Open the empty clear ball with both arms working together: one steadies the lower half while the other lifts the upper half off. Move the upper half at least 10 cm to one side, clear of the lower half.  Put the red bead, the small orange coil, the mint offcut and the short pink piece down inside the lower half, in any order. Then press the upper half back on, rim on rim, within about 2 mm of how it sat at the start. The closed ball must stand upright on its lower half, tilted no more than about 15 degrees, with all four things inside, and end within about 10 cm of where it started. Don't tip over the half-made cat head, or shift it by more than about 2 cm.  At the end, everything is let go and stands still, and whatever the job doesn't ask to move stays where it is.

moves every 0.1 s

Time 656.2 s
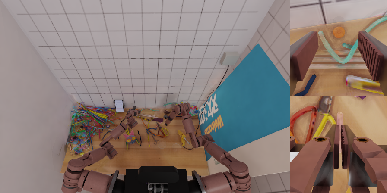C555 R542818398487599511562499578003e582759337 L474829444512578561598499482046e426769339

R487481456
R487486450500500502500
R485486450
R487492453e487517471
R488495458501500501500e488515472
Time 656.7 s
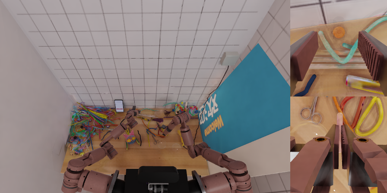C555 R535812375486598512562500578003e578769326 L474829444512578561598499482046e426769339

R489500463
R491504470
R494504478
R496503485
R498502493
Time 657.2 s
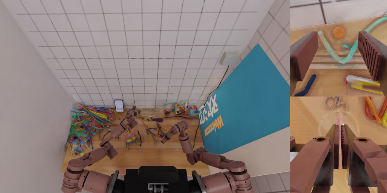C555 R531813361485598512562500578003e575774317 L474829444512578561598499482046e426769339

hold
hold
hold
R500505500
R501511500501500500500
R501519499
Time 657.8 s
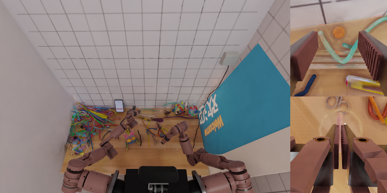C555 R530816360484598513562500578003e576776315 L474829444512578561598499482046e426769339

R501524499
R501526499
R500526499
R500521499
R501516499
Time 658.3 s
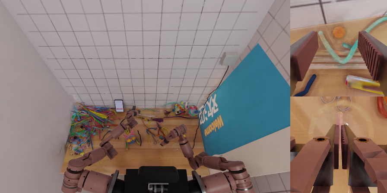C555 R530828361485598513562499578003e580780310 L474829444512578561598499482046e426769339

R501508500
hold
R500500500500500500514
R500500500500500500512
R500500500500500500508
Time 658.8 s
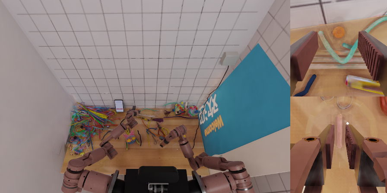C555 R531830360485598513562500578013e580781309 L474829444512578561598499482046e426769339

hold
hold
hold
R500493500
R500487500
R499474500e497492513
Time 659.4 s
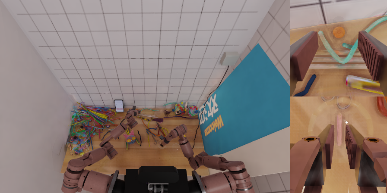C555 R531826360485598512562500578013e580780311 L474829444512578561598499482046e426769339

R499464500e494487518
R500464502501501501500
R502469501502503501500
R508484499504511501500
R514497498505519501500
